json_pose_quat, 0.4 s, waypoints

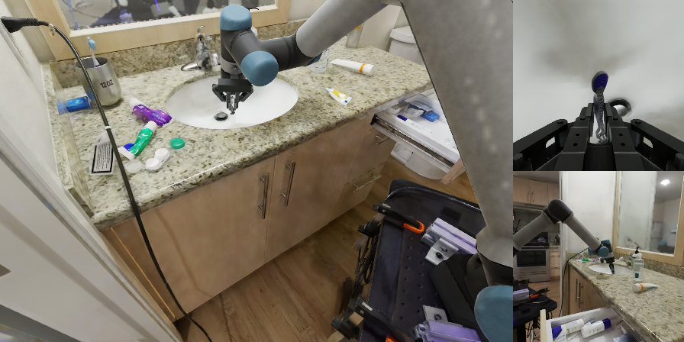R 619 486 -62, 28 8 -96, -10 99 5, 12. Camera -130 425 377, 70 -3 -71, -1 -100 3
{"arm": {"position": [0.619, 0.486, -0.062], "rotation": [0.144, -0.048, 0.988, 0.034], "gripper": 0.012}}

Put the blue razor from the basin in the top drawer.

{"arm": {"position": [0.539, 0.401, 0.047], "rotation": [0.145, -0.048, 0.988, 0.036], "gripper": 0.000}}
